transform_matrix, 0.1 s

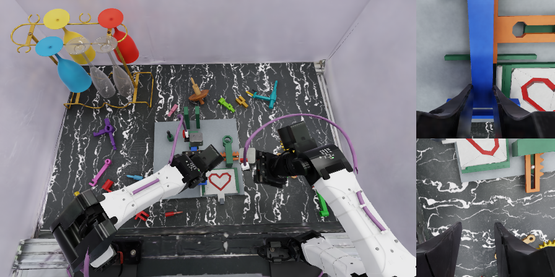R 217 -179 164, 5 52 -85, 99 -10 0, 38. L 254 29 51, 43 2 -90, 3 -100 -1, 22. Camera 73 -3 839, 37 -2 -93, -2 -100 1
right matrix: 0.085 0.995 0.055 0.217 0.846 -0.101 0.523 -0.179 0.526 0.002 -0.850 0.164; gripper: 0.038
left matrix: 0.905 0.029 0.425 0.254 0.022 -1.000 0.021 0.029 0.426 -0.009 -0.905 0.051; gripper: 0.022

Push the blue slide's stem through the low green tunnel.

right matrix: 0.085 0.995 0.054 0.217 0.846 -0.101 0.524 -0.179 0.526 0.001 -0.850 0.164; gripper: 0.039
left matrix: 0.889 0.031 0.457 0.296 0.029 -1.000 0.010 0.028 0.457 0.005 -0.890 0.049; gripper: 0.015
